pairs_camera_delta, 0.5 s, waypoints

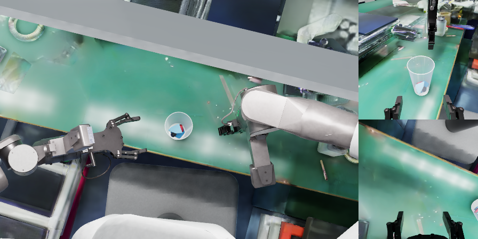R 149 23 1040, 0 15 99, -99 16 -3, 69. L -98 37 1020, 93 -16 33, 22 96 -15, 70. Camera 1113, 0 -15 -99

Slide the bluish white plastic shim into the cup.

done
